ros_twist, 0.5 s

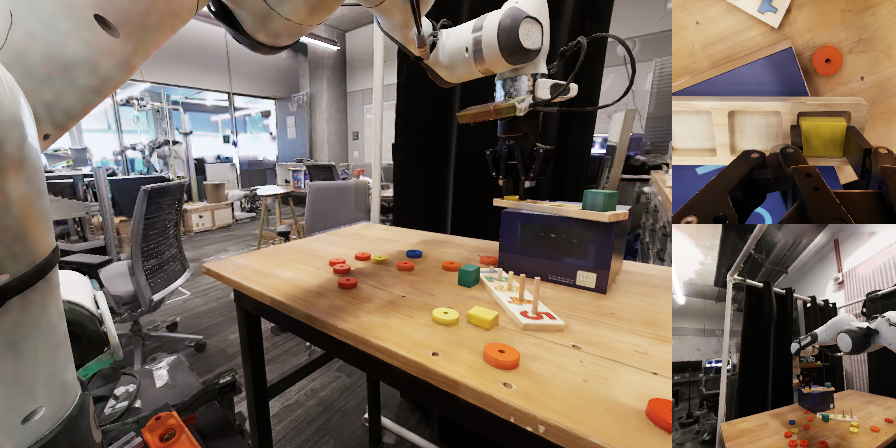R 768 -28 148, 2 -2 -100, 31 95 -1, 32. Camera 65 -305 231, 63 75 -20, 76 -65 -3

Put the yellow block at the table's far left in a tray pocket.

twist: {linear: {x: -0.001, y: 0.000, z: 0.000}, angular: {x: 0.00, y: 0.00, z: 0.00}}
gripper: {position: 0.000}
